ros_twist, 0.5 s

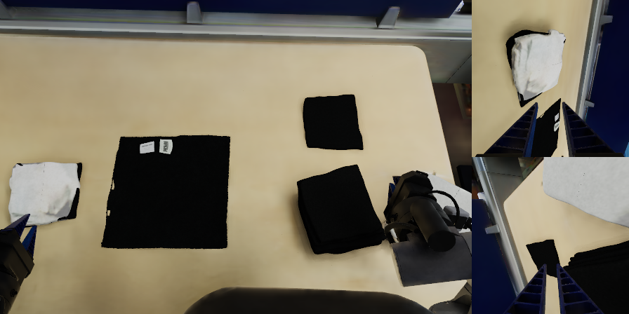R 423 -329 151, 68 -22 -69, -66 21 -72, 16. L 313 490 98, 85 15 -50, 49 9 87, 37. Camera 137 14 889, 41 2 -91, 4 -100 0

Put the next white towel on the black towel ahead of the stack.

right_twist: {linear: {x: -0.128, y: -0.045, z: -0.013}, angular: {x: -0.06, y: -0.11, z: -0.32}}
right_gripper: {position: 0.015}
left_twist: {linear: {x: 0.000, y: 0.000, z: 0.000}, angular: {x: 0.00, y: 0.00, z: 0.00}}
left_gripper: {position: 0.038}
